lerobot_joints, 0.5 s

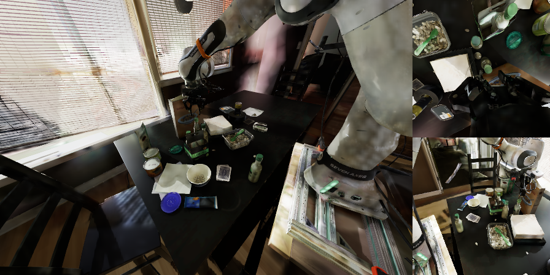R joints 3 37 -7 -90 6 127 41, 699 -32 199, 0 2 -100, 72 70 1, 50. Camera 193 497 541, 50 -63 -59, -80 -60 -4
{"j1.pos": 2.7, "j2.pos": 36.9, "j3.pos": -6.9, "j4.pos": -90.1, "j5.pos": 6.0, "j6.pos": 126.5, "j7.pos": 40.5, "grip.pos": 57}

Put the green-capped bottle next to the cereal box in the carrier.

{"j1.pos": 3.0, "j2.pos": 37.4, "j3.pos": -7.0, "j4.pos": -90.0, "j5.pos": 5.0, "j6.pos": 127.0, "j7.pos": 41.4, "grip.pos": 57}
